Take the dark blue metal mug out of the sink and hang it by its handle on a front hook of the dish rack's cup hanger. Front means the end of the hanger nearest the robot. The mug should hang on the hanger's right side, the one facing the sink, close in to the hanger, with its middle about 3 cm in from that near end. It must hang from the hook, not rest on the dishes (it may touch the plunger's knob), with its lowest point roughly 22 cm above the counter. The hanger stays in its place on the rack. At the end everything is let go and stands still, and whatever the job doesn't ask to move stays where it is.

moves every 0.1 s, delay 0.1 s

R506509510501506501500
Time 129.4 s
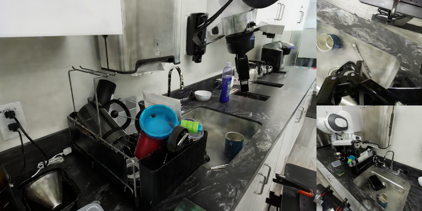C522 R567546393524597502469510405088e638448316

R512518521502513503500
R514521524502515503500
R518527530503518503492
R518529532503519503492
R515526529503517502495
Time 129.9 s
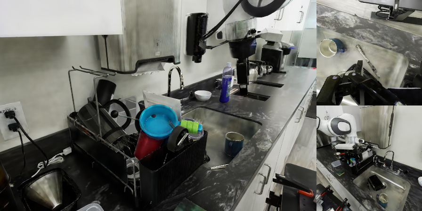C522 R571551400521598501456510411083e636448317

R516527531503518502500
R516528533504520503500
R514526530504518502500
R516528530503519503492
R516530531503519503492
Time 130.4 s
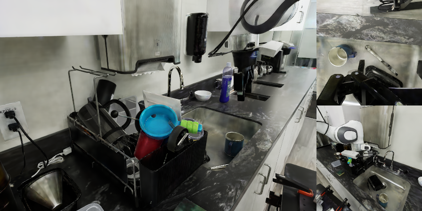C522 R577561410516599500437511423080e632447322

R515528529503518503494
R515530530503519503500
R515532530503520503500
R513531528502518503500
R513533529501518503492
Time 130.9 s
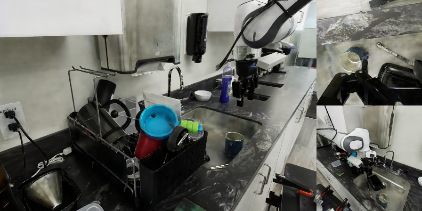C522 R583570421513599502421511439073e627447329

R514535530501518503492
R514536533501518503495
R515537536500518503500
R515538537500518503500
R515539539500517503500
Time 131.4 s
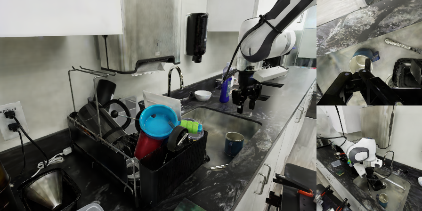C522 R589582430508600501410508457065e621449339

R510530530500513501500
R510531530500512501492
R510532531500512502492
R513535534500514502494
R512529529500511501500
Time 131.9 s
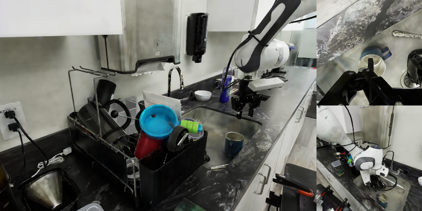C522 R594594439505600500404505473057e614453350

R513531530500510501500
R512533532501511502500
R512535533501512503500
R510530528500509502500
R508529526500507502492
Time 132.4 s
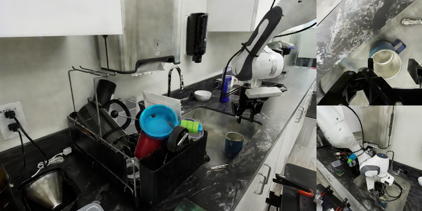C522 R599604447503600500401503489057e609459361

R505525524500506502492
R503522522500506503495
R503519520500505503500
R503517518501504502500
R502514516501503502500
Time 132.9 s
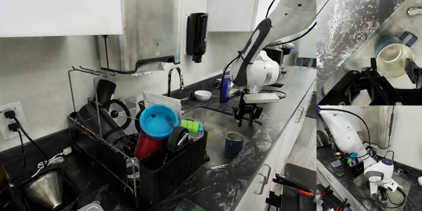C522 R602611453502600499400502498049e606465369

R501513514501503502500
R500512513500503502500
R500511513500502502500
R500511513500502502500
R499509512
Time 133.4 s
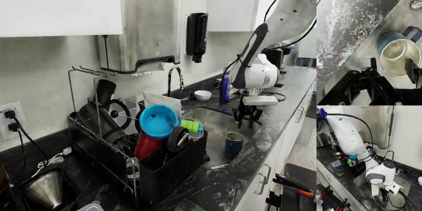C522 R604615455501600500400502502049e606468372

R499507510
R498505508
R497504507
R497503506
R497503506
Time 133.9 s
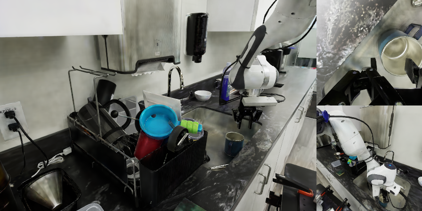C522 R604616457501600500400501503049e606469373

R498503505
R500503503
R500502501
hold
hold
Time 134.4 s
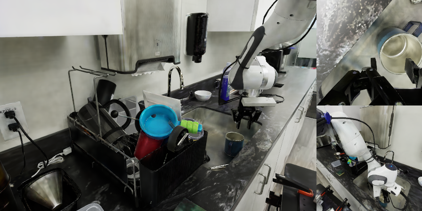C522 R604617458500600500400500503049e606470375

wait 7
R498513500500502500500
R497524501
R497533502500503500500
R498536504
R500534506
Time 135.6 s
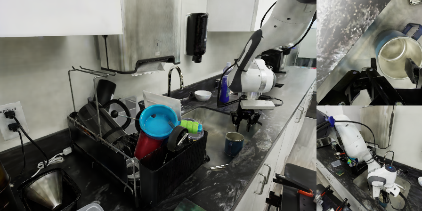C522 R602622457499600499400499505049e605473376

R501529506
R501523507
R501517507
R501513507
R501512506
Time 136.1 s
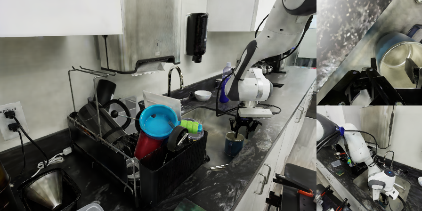C522 R602630457500600498400500506049e603478381

R501512506
R501513505
R501512505
R501510505502500500492
R501507505502500500492
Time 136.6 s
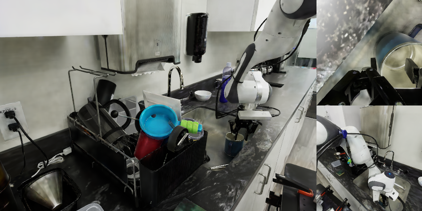C522 R602633457500600498400500506048e603480383

R501505505502500500493
R501503505
R500503504
R500503503
R500503502
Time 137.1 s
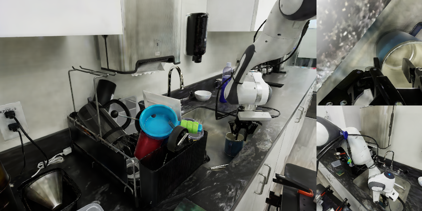C522 R602634458499600500400499506040e603481383

R500502501
hold
hold
R500499500500500500494
R500499500500500500494
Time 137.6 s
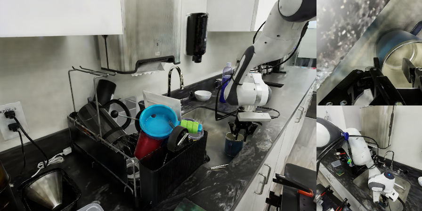C522 R602635458500600500400500506040e603482384

hold
hold
hold
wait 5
R500499499500500500466
R500499499500500500466
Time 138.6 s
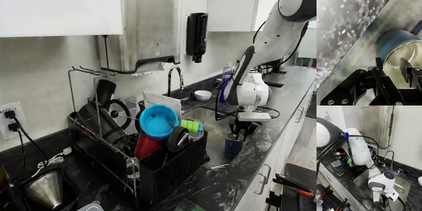C522 R602635459500600500400500506032e603482384

R500499499500500500469
R500499499500500500479
R500499499500500500489
R500499499500500500495
R500499499500500500495
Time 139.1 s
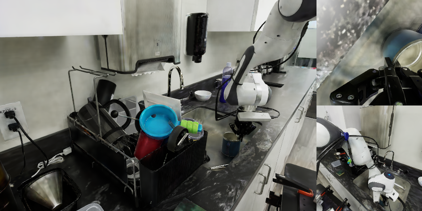C522 R602635459500600500400500506006e603481383

R500499499500500500495
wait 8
R500477499
R500454499
R500432499
R500416498
R497410493
R495411488
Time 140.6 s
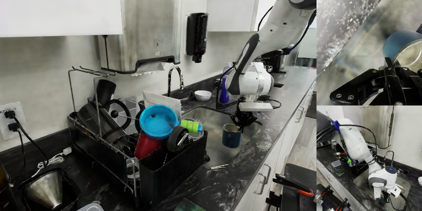C522 R602620460499600501400499505006e605473377

R490416481497502499495
R486420476496503500495
R480425472496504501495
R476428470496504501495
R473431468496504501495
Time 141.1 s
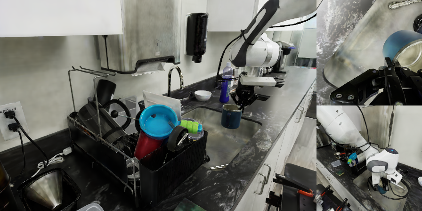C522 R595591455496600499400496505006e611459360

R471432467496505501495
R471433468496505500495
R472433468496505500495
R472434469496505500495
R472433470496505500495
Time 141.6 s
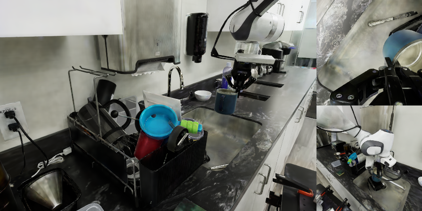C522 R582568444491599493401491508006e618451345

R471433472497505500495
R471432474497505500495
R471432475497505499495
R471432476496505499495
R468435475496505500495
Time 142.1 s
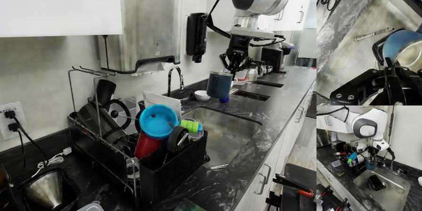C522 R569546432486598489401487510006e625448333

R464438474496506500495
R462449475496506501495
R462459476496506501495
R464467477496506500495
R476477486497505499495
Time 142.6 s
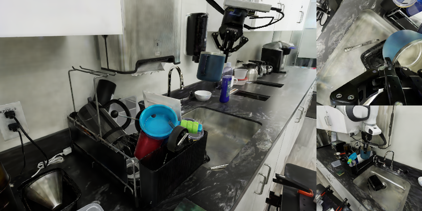C522 R556527420483597485402484512006e628447327

R475482486497505499495
R471484484496506500495
R465484479496506500495
R473485484497505500495
R471488483497505499495
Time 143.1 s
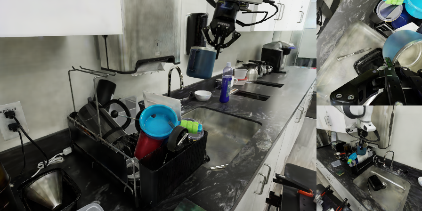C522 R545524412480597483402483514006e627447326

R469491482497505500495
R464494479496506500495
R471494486497505500495
R469499486497506500495
R466503486498506500495
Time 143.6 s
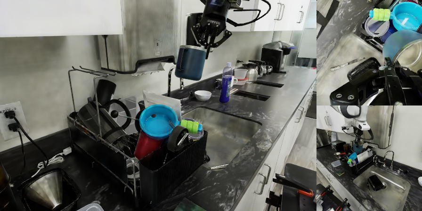C522 R535522403479596479403482515006e626447326

R460506484498506501495
R468505489498505500495
R466506487498505500495
R464506487498506500495
R459507483497506501495
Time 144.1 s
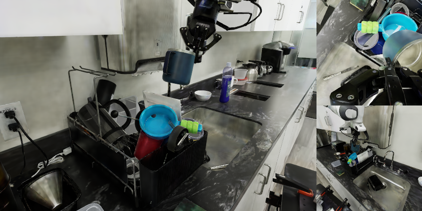C522 R524525395477595477403481517006e624447326

R467505488498506500495
R466506487498506500495
R464507486498506500495
R461507484497506501495
R467505488498505500495
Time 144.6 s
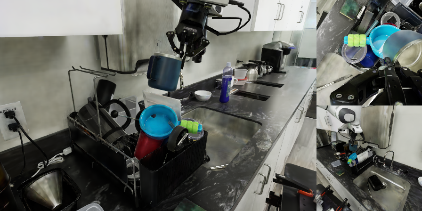C522 R513527387475594476404480519006e621447327

R469505490498505500495
R472503493498505500495
R474501495498506500495
R475500496498505500495
R477499498499505500495
